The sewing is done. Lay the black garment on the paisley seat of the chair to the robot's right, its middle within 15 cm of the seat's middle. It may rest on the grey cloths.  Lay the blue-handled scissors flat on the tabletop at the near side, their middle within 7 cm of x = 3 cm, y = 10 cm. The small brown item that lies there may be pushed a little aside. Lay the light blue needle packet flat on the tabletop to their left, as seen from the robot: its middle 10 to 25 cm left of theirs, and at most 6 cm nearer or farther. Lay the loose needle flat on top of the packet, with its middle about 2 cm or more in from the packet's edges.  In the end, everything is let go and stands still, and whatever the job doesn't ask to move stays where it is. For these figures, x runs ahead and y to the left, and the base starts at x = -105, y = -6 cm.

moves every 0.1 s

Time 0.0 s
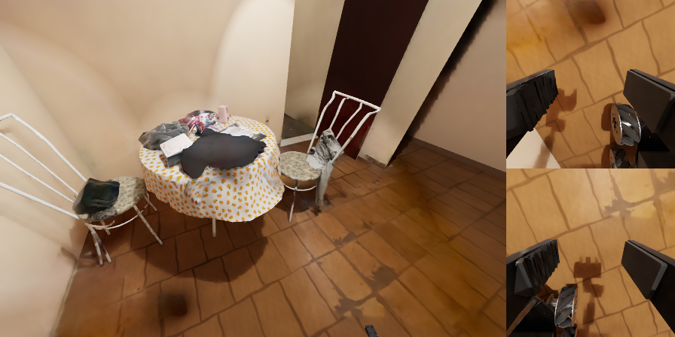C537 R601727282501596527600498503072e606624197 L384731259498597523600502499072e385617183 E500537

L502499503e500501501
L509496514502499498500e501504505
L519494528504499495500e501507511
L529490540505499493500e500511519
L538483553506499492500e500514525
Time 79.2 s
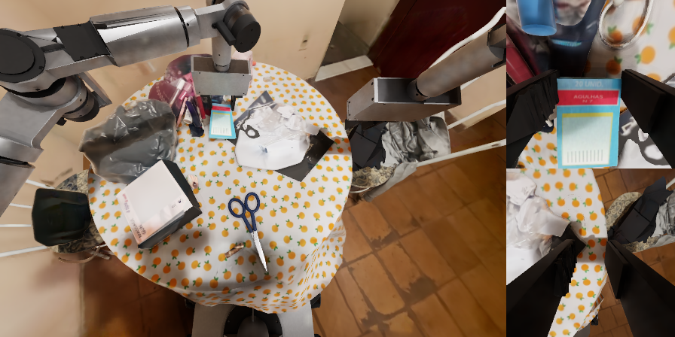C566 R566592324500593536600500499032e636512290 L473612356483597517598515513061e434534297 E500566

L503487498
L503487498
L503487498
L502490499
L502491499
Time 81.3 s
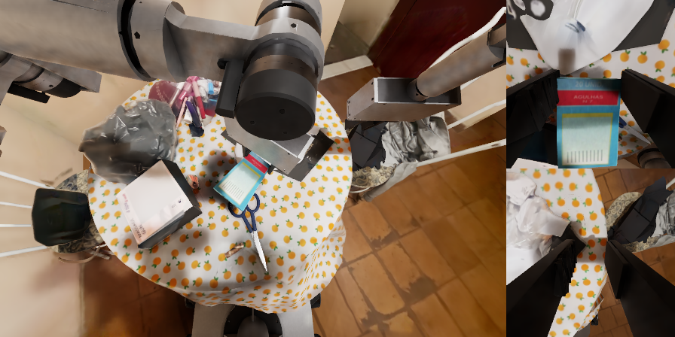C566 R566592324500593536600500499032e636512290 L504596294498599512580509441061e436517291 E500566

L498491442500521500500e500489496
L494493453501518500500e500491496
L494496466501513500500e500493497
L496498481500507500500e500496498
L498499493e500499500
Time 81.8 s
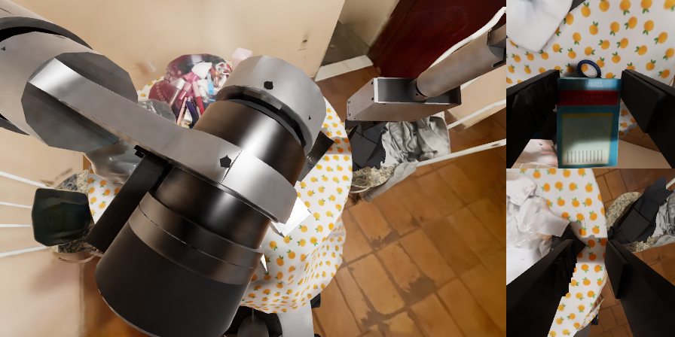C566 R566592324500593536600500499032e636512290 L501593274500599512563509423061e436513290 E500566

hold
hold
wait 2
L496505498e499502502
L485516492e492507507
L471527485498499501500e485513513
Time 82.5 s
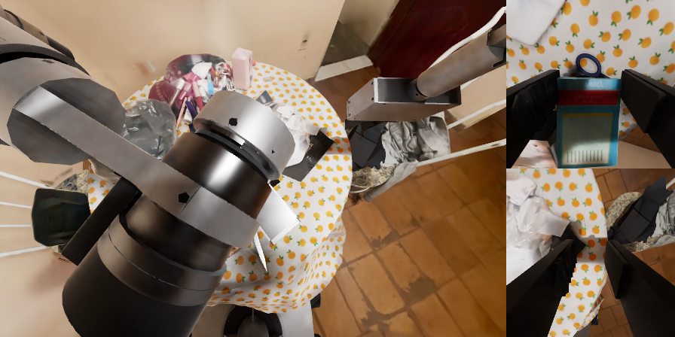C566 R566592324500593536600500499032e636512290 L497597271501599512563509423061e433514292 E500566

L461533478496500501500e480517516
L458533475496500501500e479518516
L462526476496500501500e481516513
L475516484497501500500e487510508
L490506494e494504503
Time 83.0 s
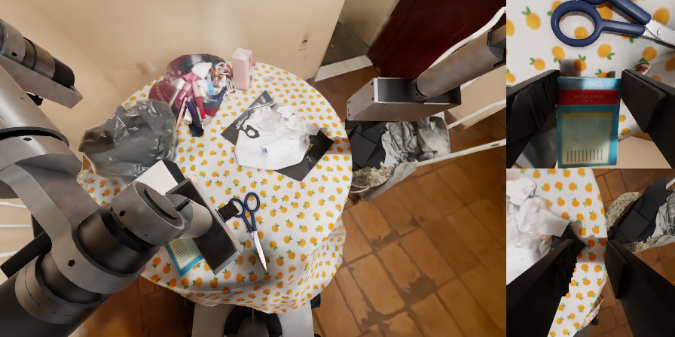C566 R566592324500593536600500499032e636512290 L479610260500600506562505422061e425521298 E500566

L498501499
hold
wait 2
L500503500
L500505500
L500505500
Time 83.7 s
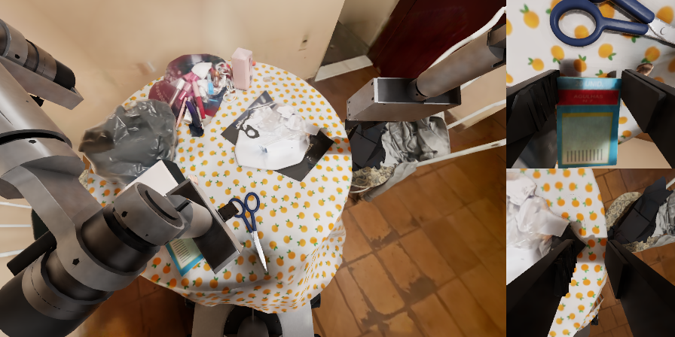C566 R566592324500593536600500499032e636512290 L479611261500600506563505422061e425522298 E500566

L500505500
L500505500e500513503
L500504500e500515504
L500503498
L500503499
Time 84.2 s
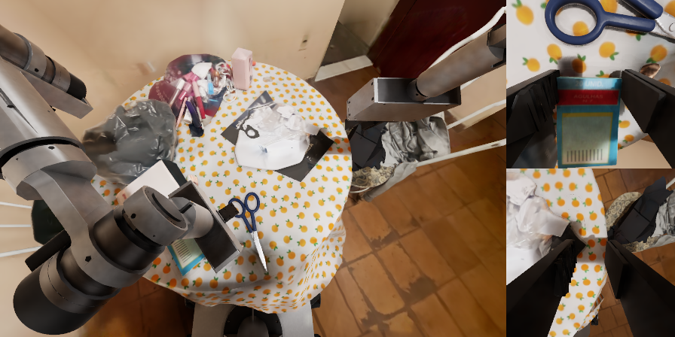C566 R566592324500593536600500499032e636512290 L479613261500600506562505422061e425526299 E500566

L500503500
L500503500
L500502500e500512502
L500502500e500514503
L500503498
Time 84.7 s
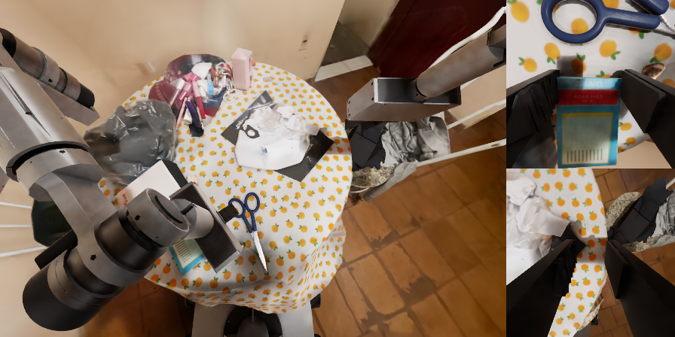C566 R566592324500593536600500499032e636512290 L479615260500600506562505422061e425530300 E500566

L500503499
L500503500
L500503500
L500502500e500513502
L500502500e500515502
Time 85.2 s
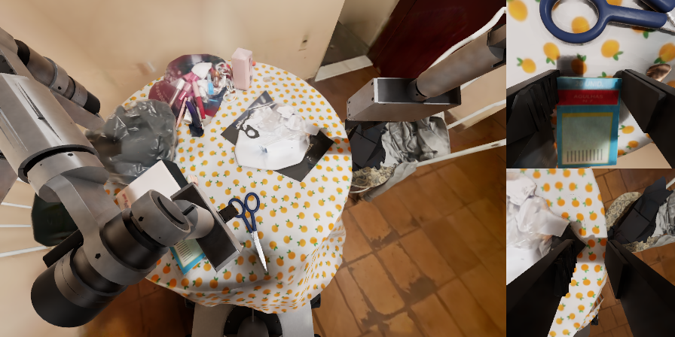C566 R566592324500593536600500499032e636512290 L479616261499600506562505422061e425533300 E500566

L500503498
hold
hold
hold
hold
L500500500499500500514
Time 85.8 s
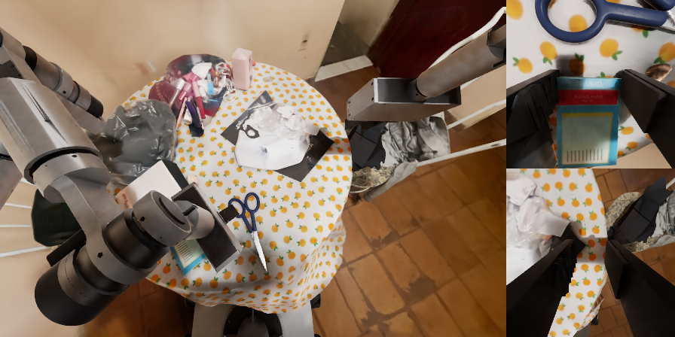C566 R566592324500593536600500499032e636512290 L479616260500600506562505422061e425534300 E500566

L500500500499500500510
hold
hold
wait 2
L500495500
L500489500
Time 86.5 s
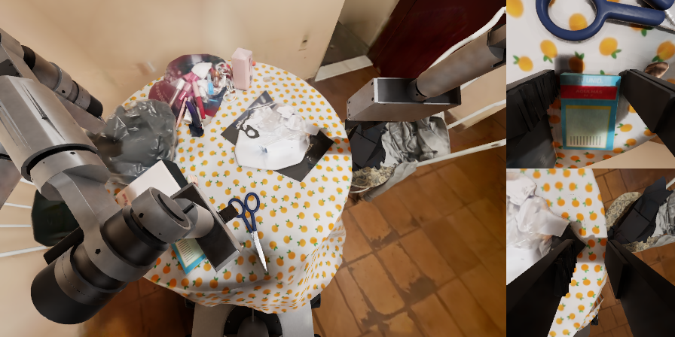C566 R566592324500593536600500499032e636512290 L479615260499600505563504422071e425534300 E500566

L501491500
L501491500
L500488500e501502500
L500491500e501506500
L501498499
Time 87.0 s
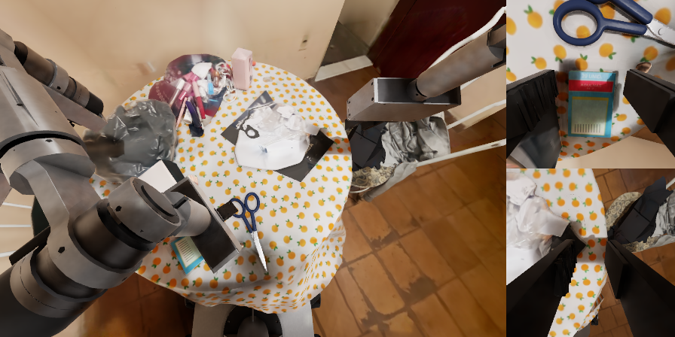C566 R566592324500593536600500499032e636512290 L479610261500600505563504422071e423532300 E500566

hold
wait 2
L500492516502497500500e494494501
L500470555505490499500e475479504
L494441594507483497500e454465505
L479417609506480495500e440459501
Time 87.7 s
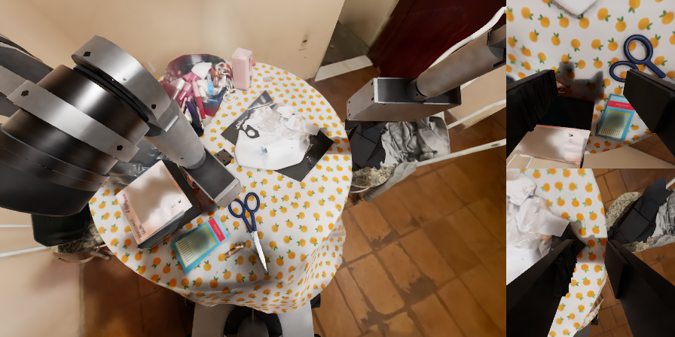C566 R566592324500593536600500499032e636512290 L478597283500599512572508432071e414525302 E500566

L464407599503481491500e436461495
L459417573500484489500e443470491
L470447541499490492500e464483492
L489480514500496497500e487494496
L498496502
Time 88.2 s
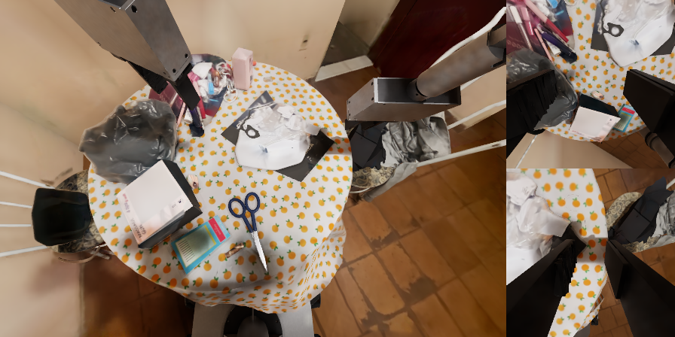C566 R566592324500593536600500499032e636512291 L463562316509599514587499450071e391512298 E500566

hold
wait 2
R500502502499500499500e498501502
R498506507495499498500e493504506
R496512513491497498500e489509510
R495517518489496498500e486513513
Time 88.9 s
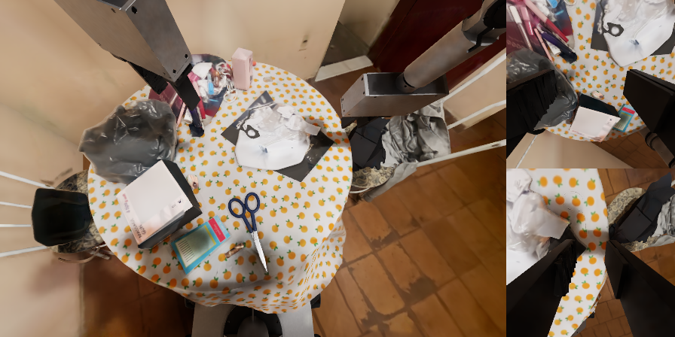C566 R565596328502596527600497503032e633515293 L463562316509599514587499450071e391512298 E500566

R495523519487496498500e483517515
R495526519486495499500e481519515
R496527518487495500500e483520513
R498526515489497501500e485519511
R500521511491498501500e489516508
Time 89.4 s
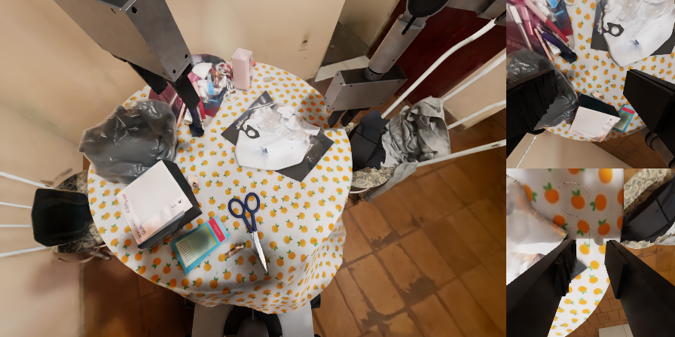C566 R563608338501600505599498512032e625524300 L463562316509599514587499450071e391512298 E500566

R500513506495498501500e493510505
R499506502e498504502
hold
hold
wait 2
R500503500500500500494
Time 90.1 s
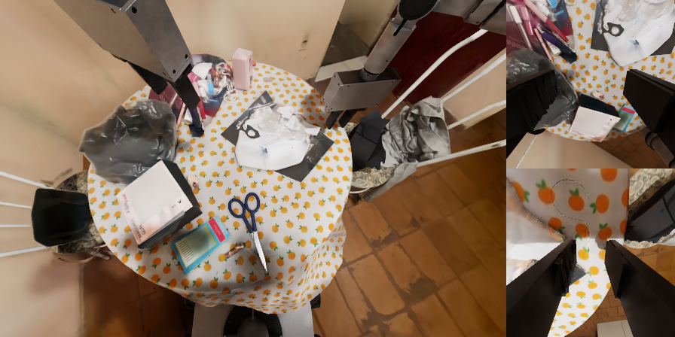C566 R563611339500600502599500514030e623526301 L463562316509599514587499450071e391512298 E500566

R500506500500500500494
R500505500500500500489
R500505500500500500489
R500505500500500500492
R500505500499500500494
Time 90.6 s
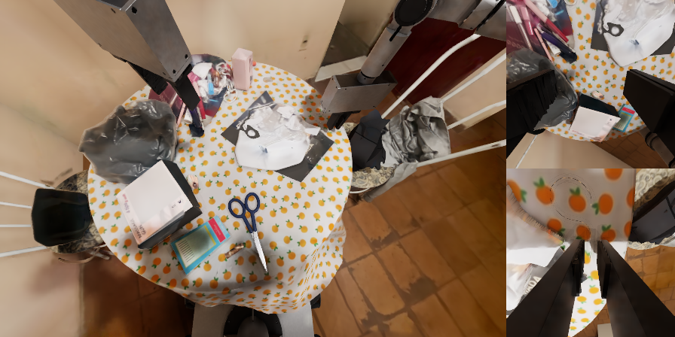C566 R563613339500600502599500514014e623527301 L463562316509599514587499450071e391512298 E500566

R500505500
R500504500
R500504500
R499504500
R500503500
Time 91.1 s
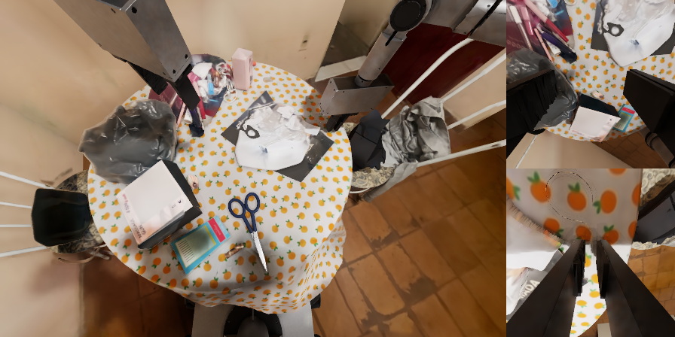C566 R562615339500600501599500514013e622528301 L463562316509599514587499450071e391512298 E500566

R500503500
R500503500
R500503500
R500502500
R500502500
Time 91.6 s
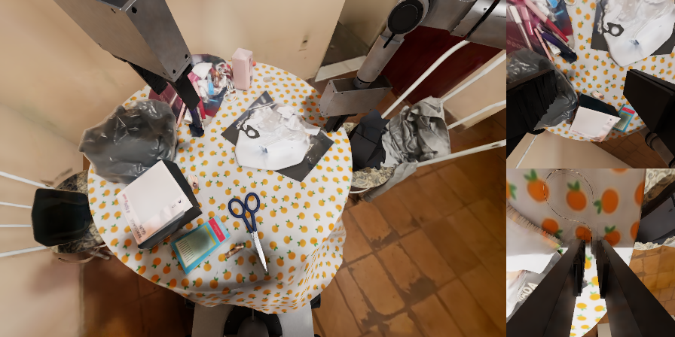C566 R562616339500600501599500514013e622528302 L463562316509599514587499450071e391512298 E500566

R500503500
R500503500
R500502499
R500502499
R500503500
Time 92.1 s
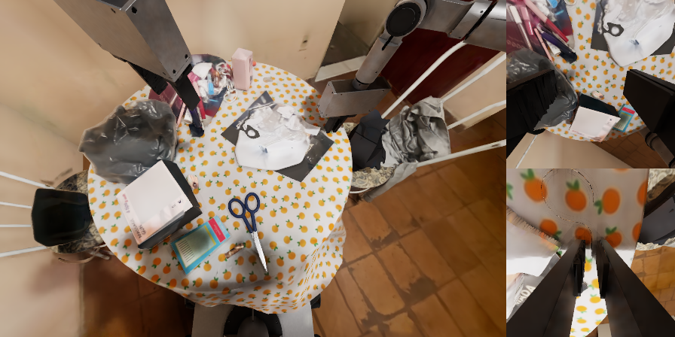C566 R562617339500600501599500514013e622529302 L463562316509599514587499450071e391512298 E500566

R500503500
hold
hold
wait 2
R501501500500499500495
R501501500500499500495
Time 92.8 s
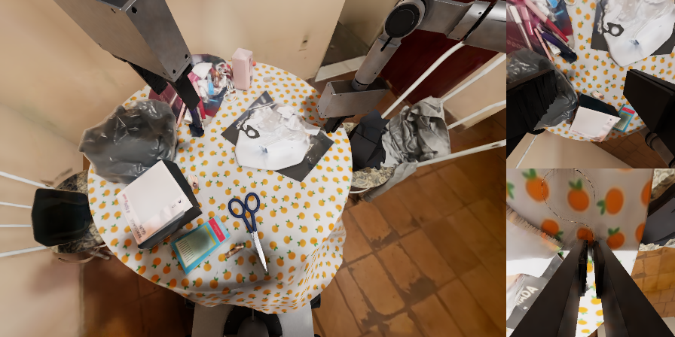C566 R562618339499600501599501514007e622529302 L463562316509599514587499450071e391512298 E500566

R500500500500500499495
R500501500500500499495
hold
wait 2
R501495500500500500505
R501489500
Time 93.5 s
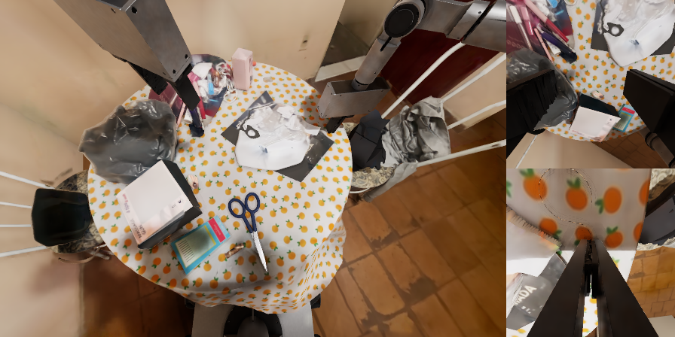C566 R562617339500600501599499515001e622529302 L463562316509599514587499450071e391512298 E500566

R500487500
R499487500
R499486501
R500486501
R500489500
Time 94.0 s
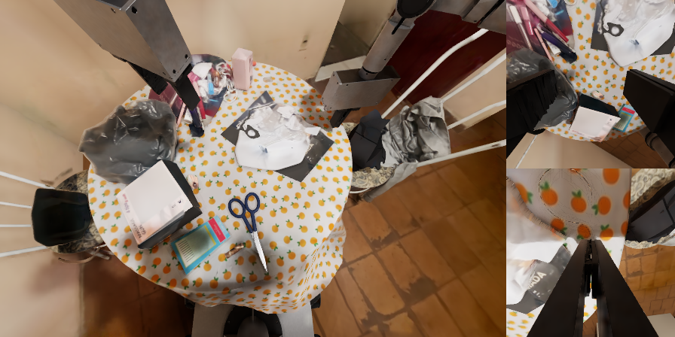C566 R563610339501600501599499514001e622526301 L463562316509599514587499450071e391512298 E500566

R499489500
R499487500
R500493500
R500498501
hold
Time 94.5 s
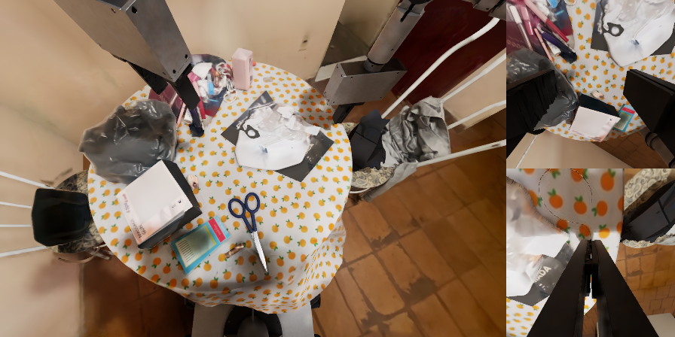C566 R563606339500600501599499514001e622524301 L463562316509599514587499450071e391512298 E500566

hold
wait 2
R489499495500496500500e494499502
R459496482501484501500e477497505
R425492463502469502500e457495508
R403490439502458503500e439494507
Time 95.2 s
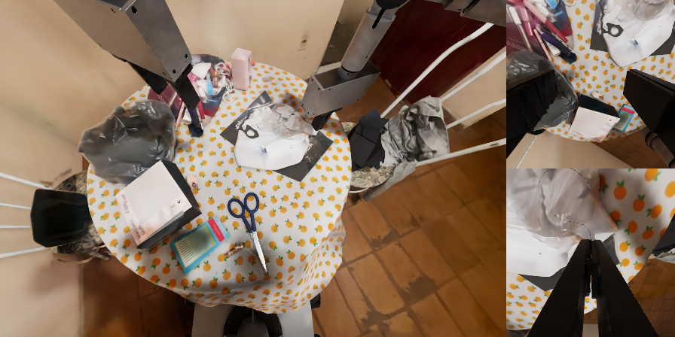C566 R539603327497600503589501546001e608522302 L463562316509599514587499450071e391512298 E500566

R397490415501451503500e428494502
R406492398501449503500e423496495
R422494389500450503500e426497487
R444497393499455502500e434499482
R465499413499466501500e449500482
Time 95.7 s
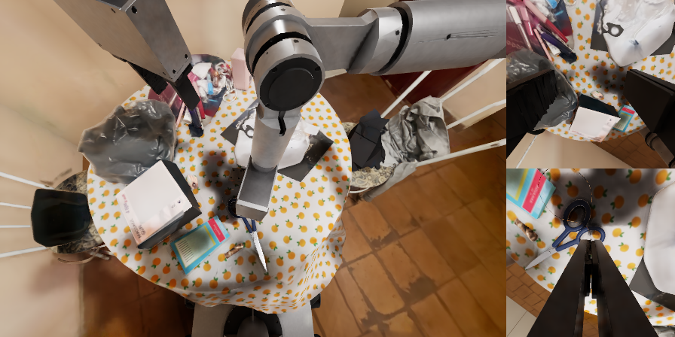C566 R498599272491600497519504598001e573520298 L463562316509599514587499450071e391512298 E500566

R483500447500480501500e470501488
R495500480500492500500e489500495
R500500497
hold
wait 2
R493502499500499500500e494502498
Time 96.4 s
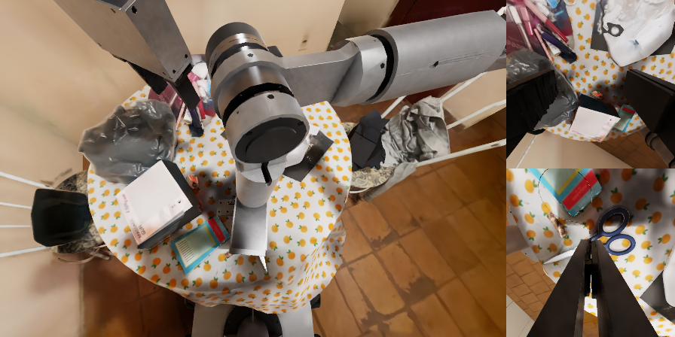C566 R495599263491600496506505600001e564521294 L463562316509599514587499450071e391512298 E500566

R477507495501496501500e478507491
R460513488502493501500e462512482
R452517482502492500500e452516473
R454518477502491499500e453518468
R463515477502492499500e462516470
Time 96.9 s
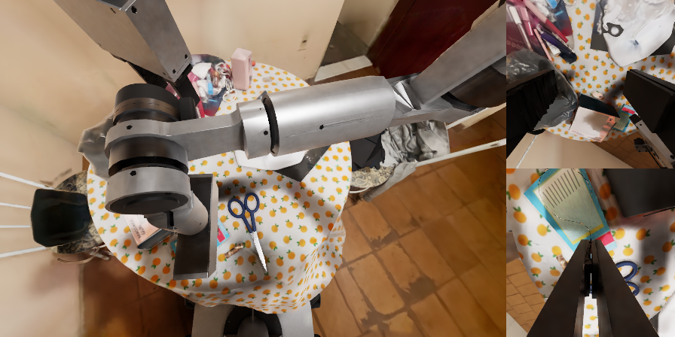C566 R474607256492600499492500600001e547527284 L463562316509599514587499450071e391512298 E500566

R478510483501495500500e477510480
R492504493e492503493
R499501498
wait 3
R499502500
R499504500
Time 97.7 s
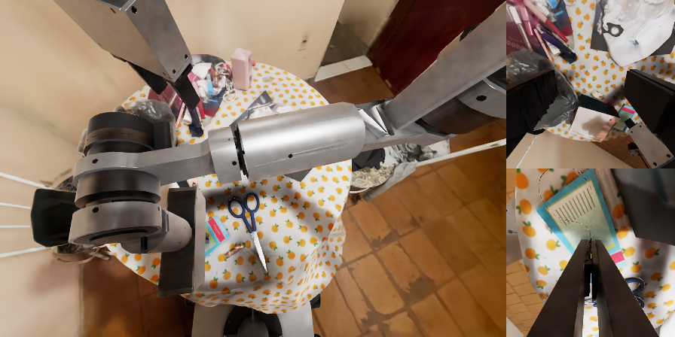C566 R470609252491600499489500599001e542529280 L463562316509599514587499450071e391512298 E500566

R501505500
R500504499
R500504499
R500504500e499510501
R500503500e499511501
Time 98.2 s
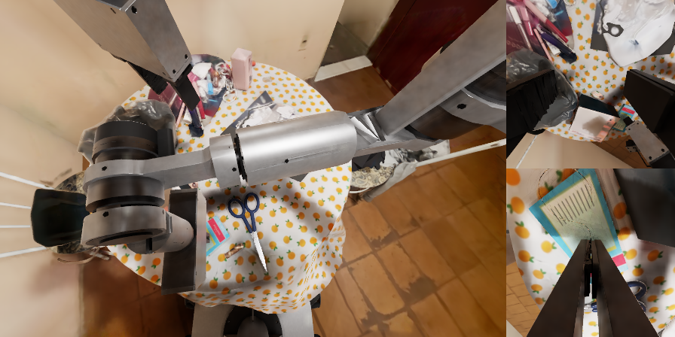C566 R470611253492600500489499599001e541532280 L463562316509599514587499450071e391512298 E500566

R499502498
R500502499
R500502500
R500502500
R500503500
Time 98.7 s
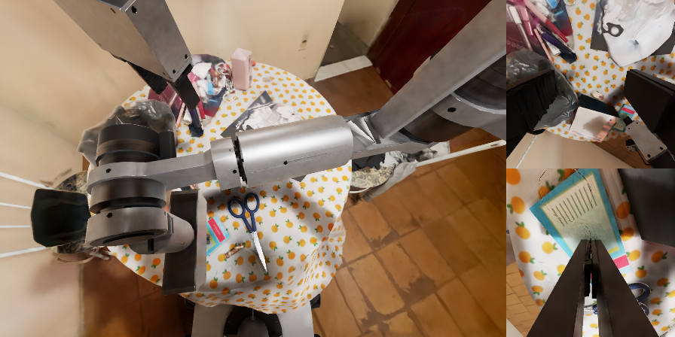C566 R470612252492600499489500599001e541534280 L463562316509599514587499450071e391512298 E500566

R500503500e499509500
R500502499e499510500
R500502498
R500503500
R500503500
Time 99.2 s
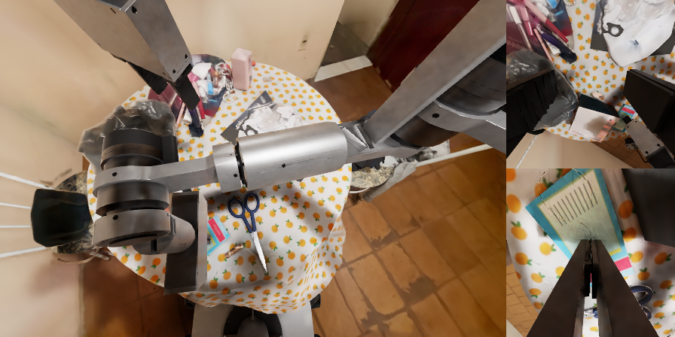C566 R470613252492600499489500599001e541536280 L463562316509599514587499450071e391512298 E500566

R500502499
hold
hold
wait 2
R500500500500500500521
R500500500500500500521
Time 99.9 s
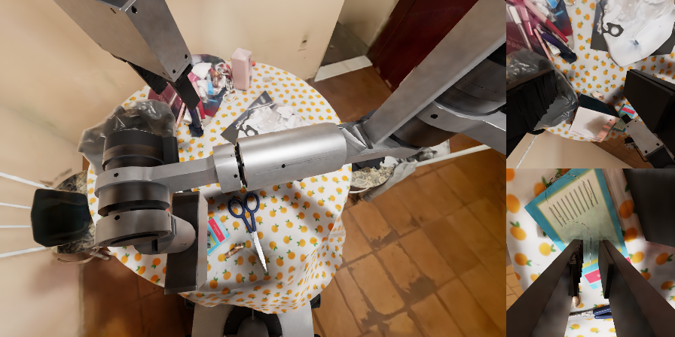C566 R470614252492600499489500599017e541537280 L463562316509599514587499450071e391512298 E500566

hold
hold
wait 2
R500494500
R500488500
R499491500
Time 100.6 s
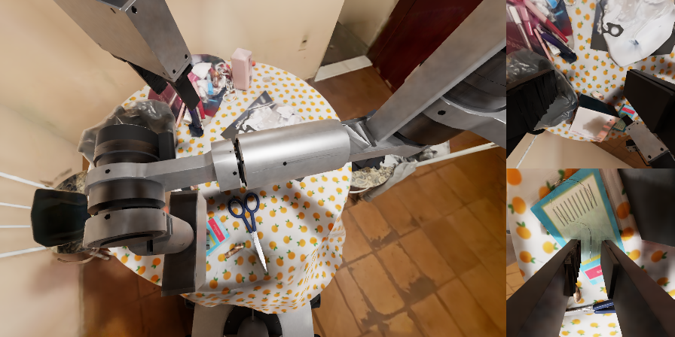C566 R470611252492600499489500599022e541535280 L463562316509599514587499450071e391512298 E500566

R500491500
R500488500
R499491501
R500496500
Re499505500
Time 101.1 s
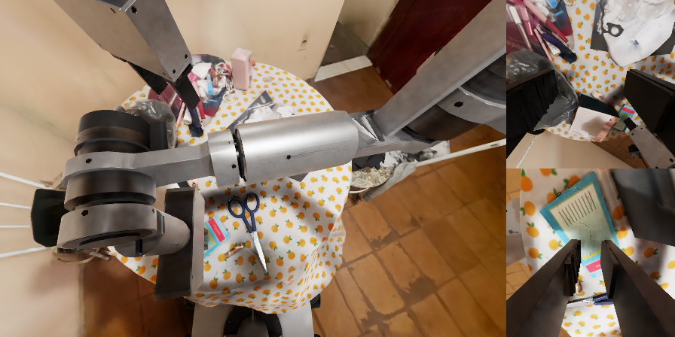C566 R470607252492600499489500599022e541533280 L463562316509599514587499450071e391512298 E500566

Re499506500
hold
hold
hold
R501499503500501500500e501499501
R507494512500503500500e508495507
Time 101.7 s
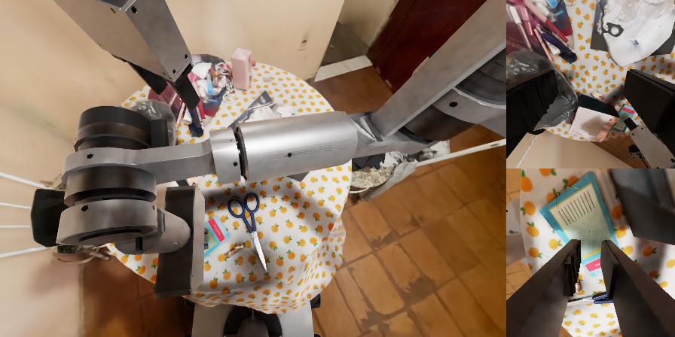C566 R471606253491600499490500600022e543533281 L463562316509599514587499450071e391512298 E500566

R516487524501506500500e518489516
R524481534502510501500e527483522
R533475540503512501500e537478526
R542470543503514501500e546474526
R549467542502515502500e555471525
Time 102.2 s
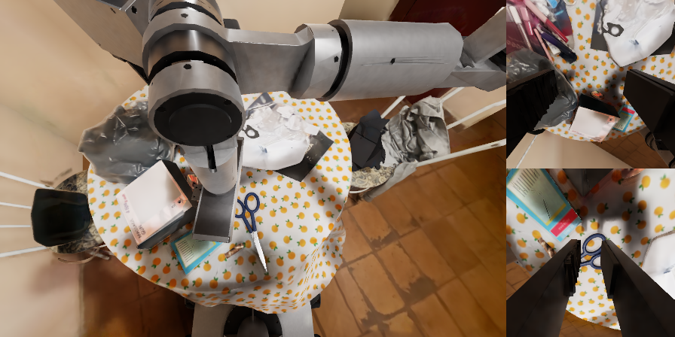C566 R485596270490599504509497600022e558524292 L463562316509599514587499450071e391512298 E500566

R556465539502516502500e563470521
R562464533502517502500e568470515
R566466526502518503500e573473508
R568470518501518503500e574477502
R566474510501516503500e572482495
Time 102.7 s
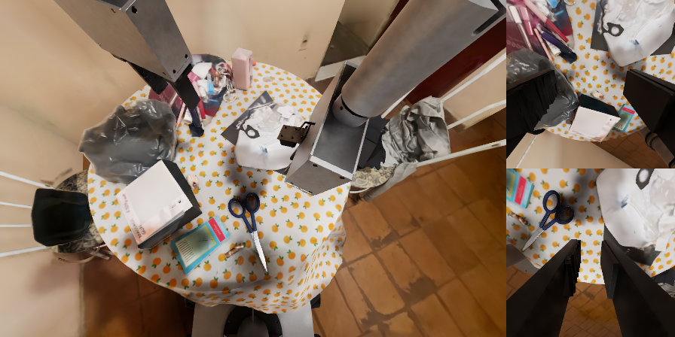C566 R519578285489599510541496591022e595509299 L463562316509599514587499450071e391512298 E500566

R562479503501515504500e568488490
R556485498500514503500e561494487
R548490494499512503500e552498486
R538494493499510503500e542500486
R527496494500507502500e530501489
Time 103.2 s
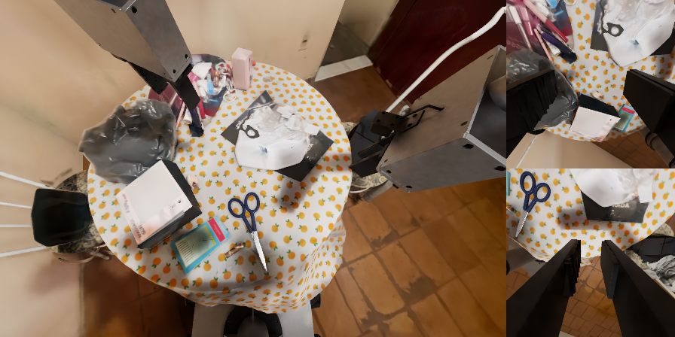C566 R549570283486598512563500578022e626506292 L463562316509599514587499450071e391512298 E500566

R515498496500504501500e516501494
R505500499e505501498
hold
hold
hold
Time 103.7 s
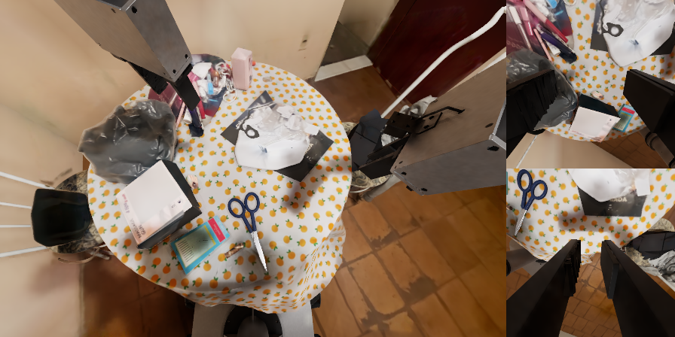C566 R551570283486598512565500576022e630506291 L463562316509599514587499450071e391512298 E500566

hold
hold
hold
hold
hold
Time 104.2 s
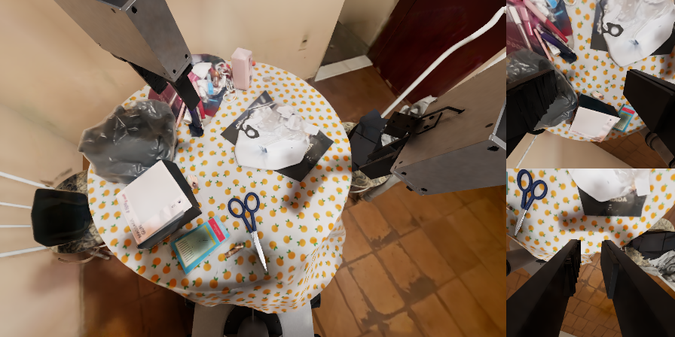C566 R551570283486598512565500576022e630506291 L463562316509599514587499450071e391512298 E500566

hold
hold
hold
hold
hold
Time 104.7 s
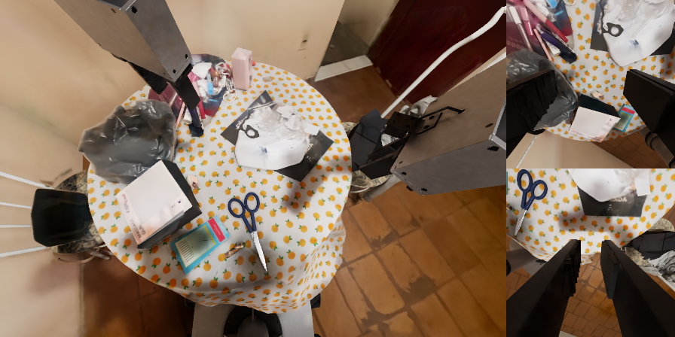C566 R551570283486598512565500576022e630506291 L463562316509599514587499450071e391512298 E500566

done
